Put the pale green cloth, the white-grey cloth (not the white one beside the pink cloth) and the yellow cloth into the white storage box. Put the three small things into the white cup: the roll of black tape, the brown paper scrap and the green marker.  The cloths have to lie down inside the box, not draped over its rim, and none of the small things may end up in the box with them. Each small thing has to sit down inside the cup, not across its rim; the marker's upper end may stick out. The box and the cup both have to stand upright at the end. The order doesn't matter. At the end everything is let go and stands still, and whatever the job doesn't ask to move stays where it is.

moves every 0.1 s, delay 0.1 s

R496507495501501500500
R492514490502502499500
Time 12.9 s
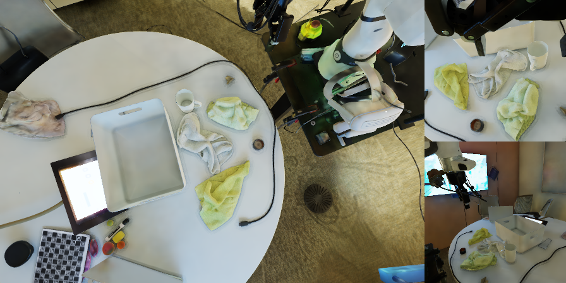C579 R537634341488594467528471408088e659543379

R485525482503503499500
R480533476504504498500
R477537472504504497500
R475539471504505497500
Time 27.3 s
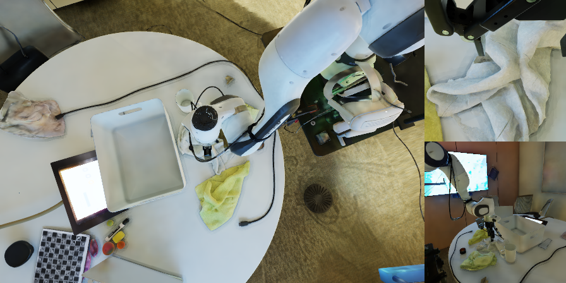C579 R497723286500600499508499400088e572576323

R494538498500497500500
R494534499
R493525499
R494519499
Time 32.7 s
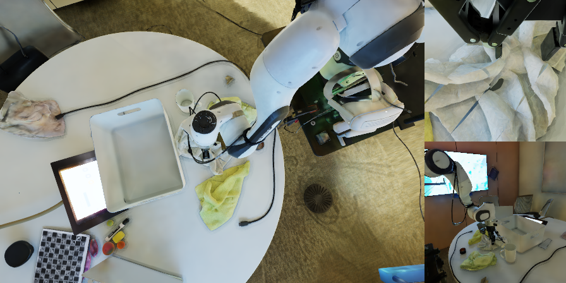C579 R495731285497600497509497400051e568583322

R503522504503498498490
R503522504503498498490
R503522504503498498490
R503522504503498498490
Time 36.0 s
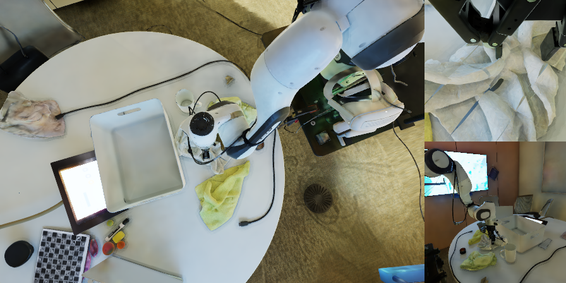C579 R495730285500600500511500401050e569583321

R499498500
hold
hold
hold
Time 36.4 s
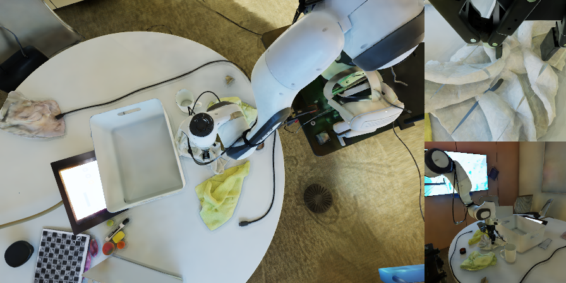C579 R495730285500600500511500401050e570582321

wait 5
R501494500
R502487500
R508470502
R516455504
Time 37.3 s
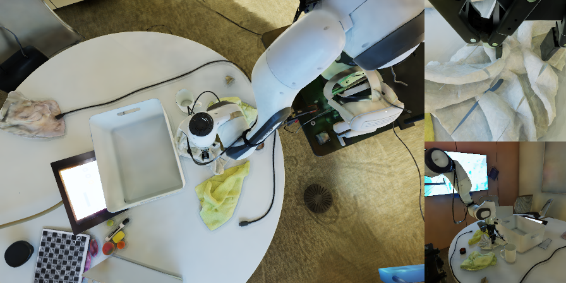C579 R494728285499600500511500401050e570581321

R520437505500501500490
R522424506
R519417506499502502490
R517415507498504504490
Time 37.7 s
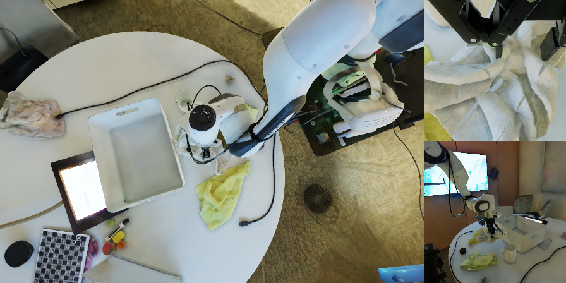C579 R496712284499600498511498401050e576570324

R512417508498505506490
R509419508498507507490
R494426505497508508490
R483434503497508508490
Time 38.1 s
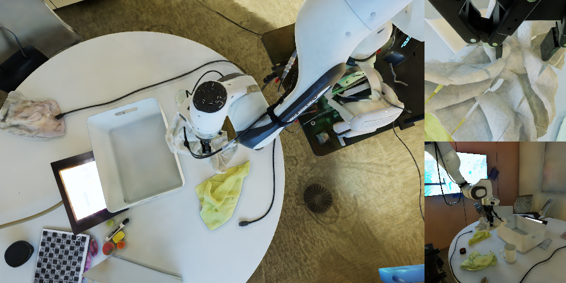C579 R495686283492599494508494401050e587556331

R472455501498508507490
R464474500499507506490
R458489497500507505490
R466500496501505503490
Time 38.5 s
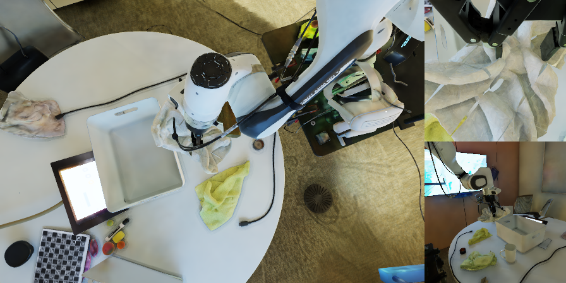C579 R487669283484598489503489401050e592551335

R461508494500505503490
R456513493500505503490
R448514491499506503490
R456514491499505502490
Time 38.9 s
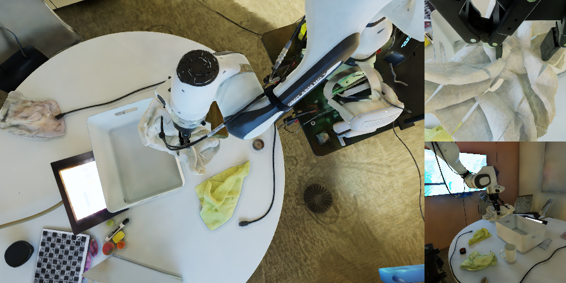C579 R478667283480597488501488401050e588554334

R454515489499505502490
R453515487499505502490
R449515486498505503490
R458515488498505502490
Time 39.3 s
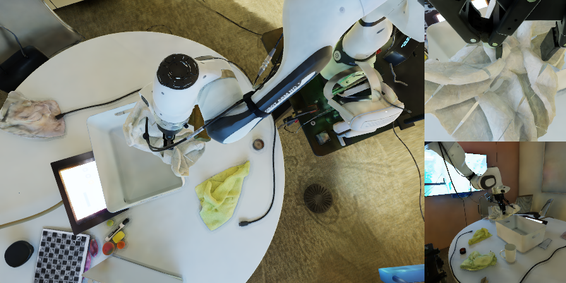C579 R466668281475596488499487401050e582560331

R456517488498505502490
R454517487498505502490
R448517486497505503490
R457517487497505502490
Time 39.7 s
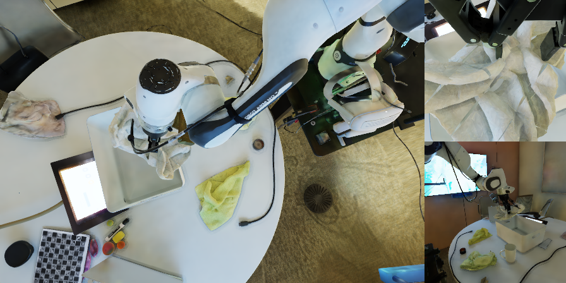C579 R454669280472595487497485401050e576567329

R459526488497505502490
R459534488497505502490
R457540487497505502490
R465535489497505501490
